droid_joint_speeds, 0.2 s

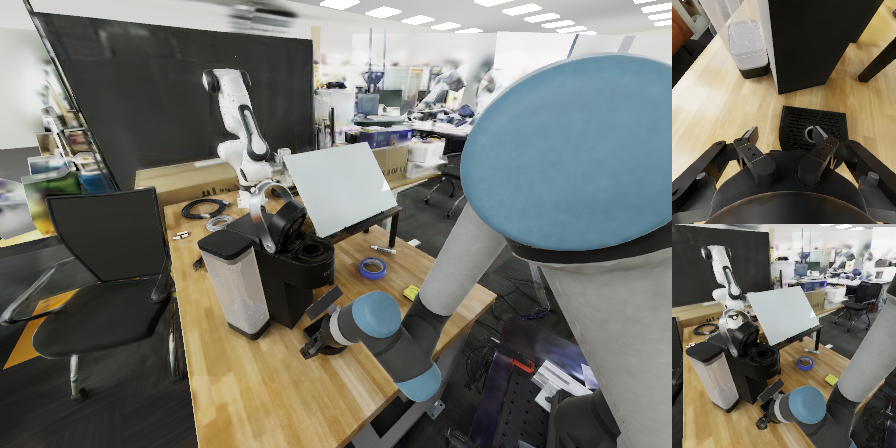R joints -175 -53 132 -205 -93 4, 541 174 53, 59 1 -81, 1 -100 0, 85. Camera 241 422 620, 59 -64 -50, -74 -67 -1

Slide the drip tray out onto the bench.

[0.00, 0.09, -0.01, -0.08, 0.00, 0.00, 0.00]
